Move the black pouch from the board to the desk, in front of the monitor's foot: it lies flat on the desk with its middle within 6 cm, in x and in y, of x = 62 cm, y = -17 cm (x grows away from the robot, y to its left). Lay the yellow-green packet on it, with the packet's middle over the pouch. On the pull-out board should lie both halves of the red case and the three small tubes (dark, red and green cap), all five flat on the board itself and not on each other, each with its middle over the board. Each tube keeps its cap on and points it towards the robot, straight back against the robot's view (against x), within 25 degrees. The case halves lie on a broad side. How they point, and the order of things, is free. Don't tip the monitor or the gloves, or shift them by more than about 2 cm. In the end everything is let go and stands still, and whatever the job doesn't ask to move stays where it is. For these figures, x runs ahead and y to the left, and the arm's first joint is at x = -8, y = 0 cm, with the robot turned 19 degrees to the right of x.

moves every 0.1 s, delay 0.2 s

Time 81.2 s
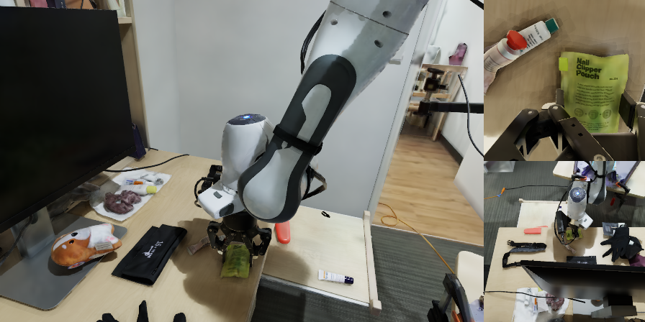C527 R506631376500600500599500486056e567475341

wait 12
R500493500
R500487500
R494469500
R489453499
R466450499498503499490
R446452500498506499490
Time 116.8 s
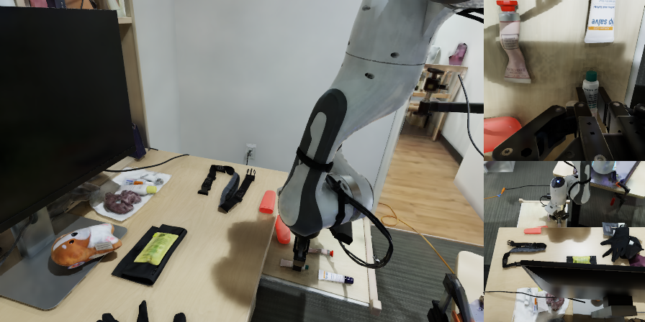C527 R545646390500600500474500403016e568481348

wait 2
R500498498
R500498499
R501498499
R501498499
R501498499
R501498499
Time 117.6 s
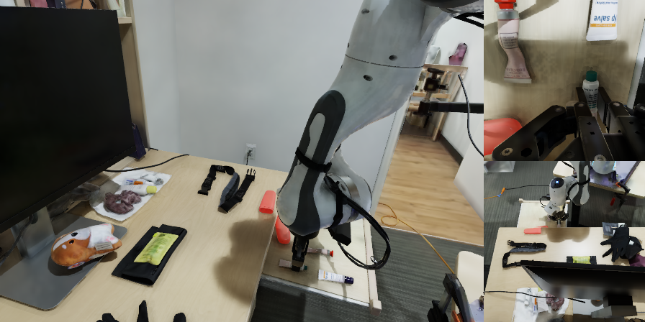C527 R545647390499600500473500404016e569482349

R501498499
R501498499
R501498499
R501498499
R501498499
R501498499
R501498499
R501498499500500499531
R501499499500500499531
R501499499500500499530
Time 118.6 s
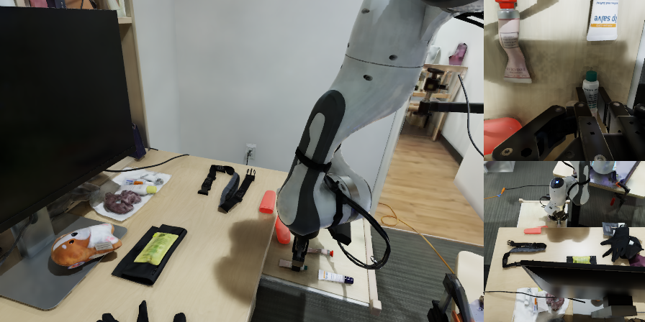C527 R545647390499600500474500404016e569482349

R501499499500500499521
R501500499500500500513
hold
hold
hold
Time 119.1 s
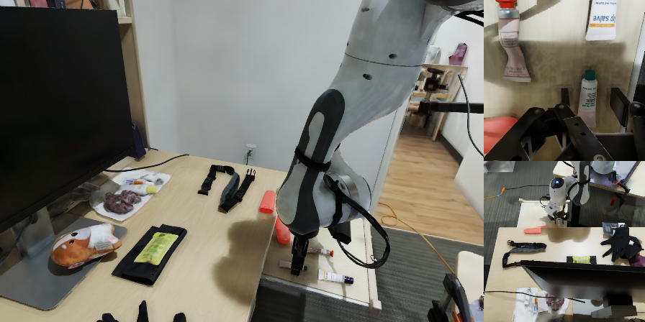C527 R545646390500600500474500403046e568482348

hold
hold
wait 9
R499493500500500500522
R499486500500500500522
R500467500500499500519
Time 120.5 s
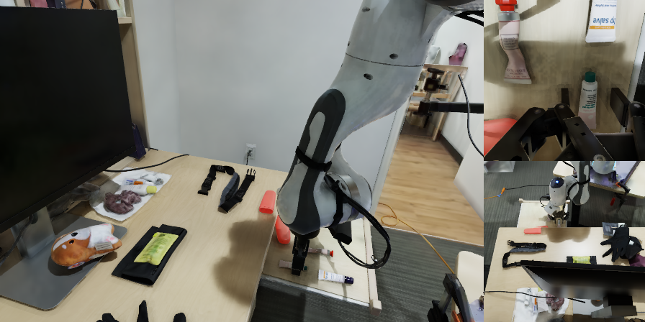C527 R545646390500600500474500404048e569481348

R501449499500498500510
R500435502499484499500
R500426506499471498500
R498429517499460498500
R497436525499454497500
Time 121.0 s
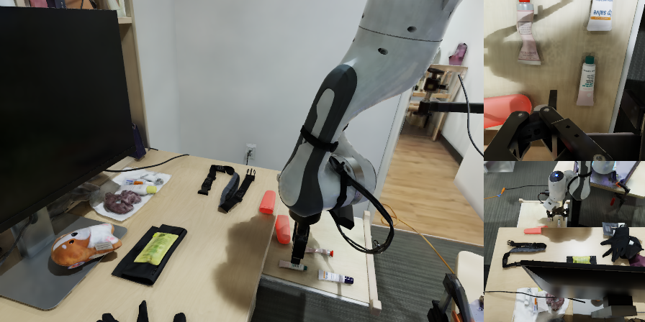C527 R543634392498600501480501402068e572473344

R495452537499451497500
R491466547499450497500
R485481556499449498500
R481493562499449498500
R478503566499449498500
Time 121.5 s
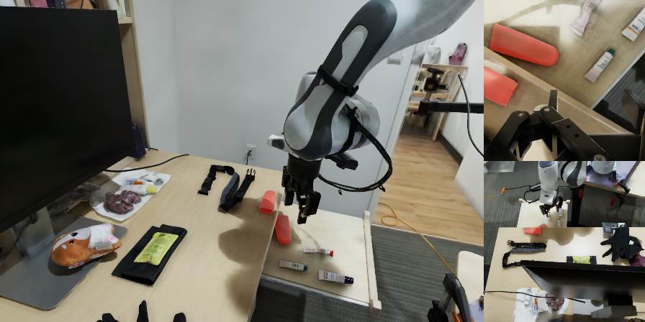C527 R540612403498600501536502407068e582462337

R476512568499450498500
R477517565499453498500
R478519561499457498500
R482519551498465497500
R485517543498472497500
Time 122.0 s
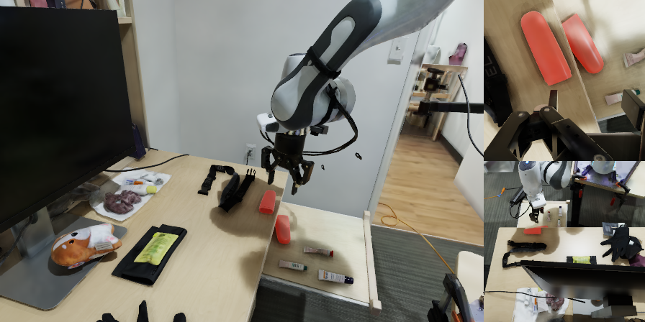C527 R534608423498600501584502445068e585468346

R489515531499481498500
R492514522499487498500
R495512514499492498500
R498511509499495497500
R499510507499497497500
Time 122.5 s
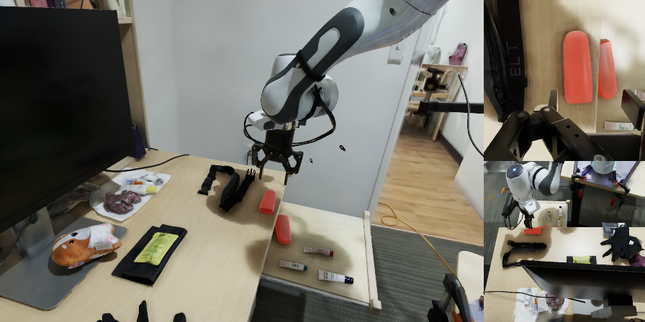C527 R529610434498600501596502471068e584476353

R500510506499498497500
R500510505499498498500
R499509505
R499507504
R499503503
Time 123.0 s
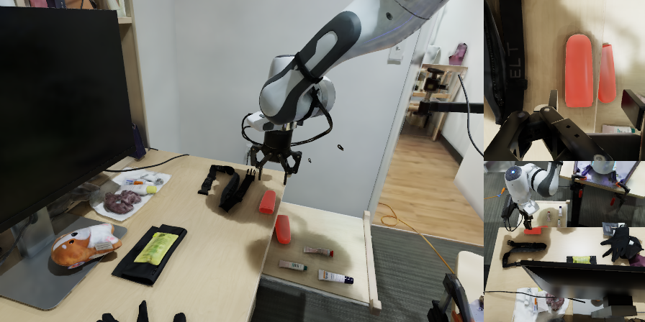C527 R529611435499600500597501474068e584478355

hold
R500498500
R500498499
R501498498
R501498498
